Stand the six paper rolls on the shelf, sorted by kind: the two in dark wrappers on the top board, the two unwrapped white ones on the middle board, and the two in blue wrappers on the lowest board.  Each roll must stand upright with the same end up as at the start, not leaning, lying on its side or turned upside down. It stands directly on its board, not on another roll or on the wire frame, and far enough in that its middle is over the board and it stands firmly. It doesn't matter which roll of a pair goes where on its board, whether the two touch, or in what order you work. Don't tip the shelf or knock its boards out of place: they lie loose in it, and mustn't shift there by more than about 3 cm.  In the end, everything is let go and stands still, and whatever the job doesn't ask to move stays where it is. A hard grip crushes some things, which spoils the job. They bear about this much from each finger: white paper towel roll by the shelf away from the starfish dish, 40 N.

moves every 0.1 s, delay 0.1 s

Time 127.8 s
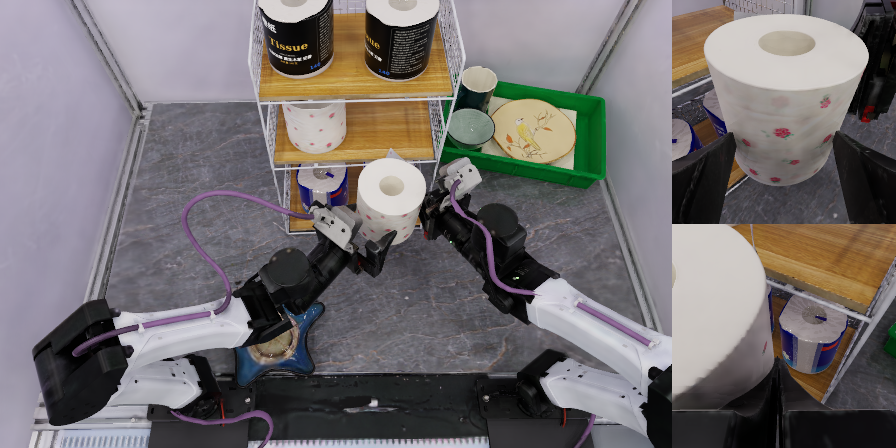C561 R530679368446509584584501554000 L513673352567491574574500433076

R470449490497511502500 L493458476500534498500
R471453491498509502500 L492461479499530498500
R477466492498505502500 L496475481498524499500
R482476492497502502500 L498485484497519500500
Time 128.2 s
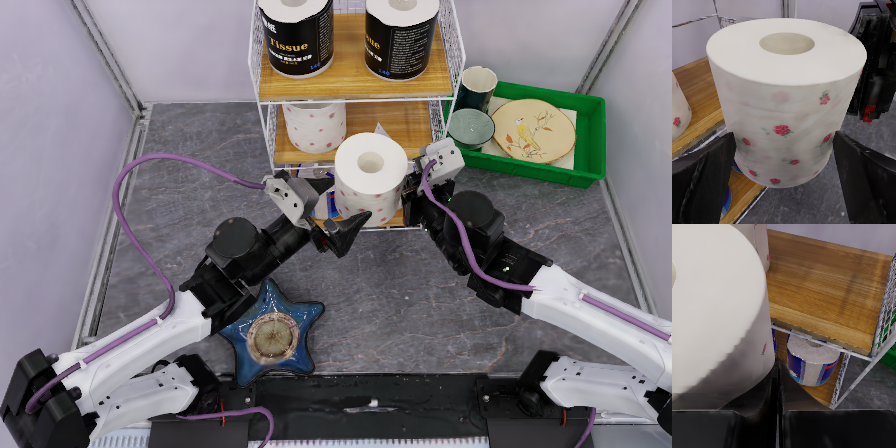C561 R523663367458509590590499543000 L504658353577485562563502423076

R487486494497500502500 L502495486497514501500
R490490495498498503500 L503499489497510501500
R490490496499498504500 L505500489498509500500
R490488496500498505500 L505498490498508499500
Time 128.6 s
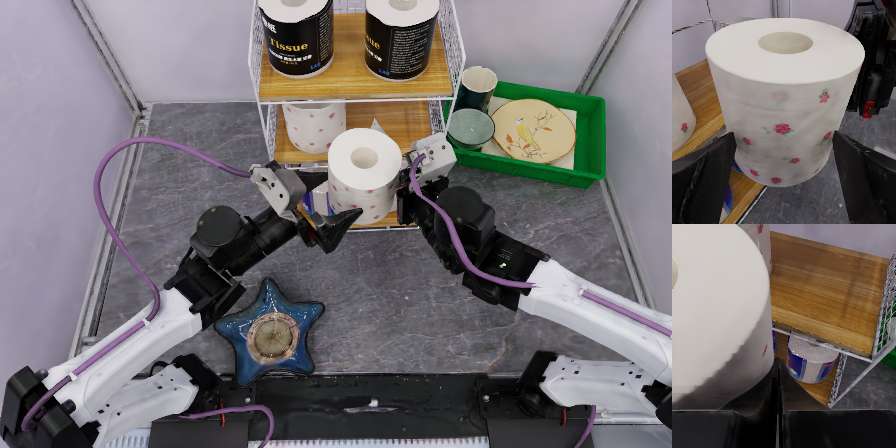C561 R521662366460512591591498541000 L502656353580487558559501419076

R490487496500498505500 L505497490499508498500
R490487496500498506500 L505496491499507498500
R490487497500498505500 L505496491499507498500
R491489497501498505500 L506497491499507498500
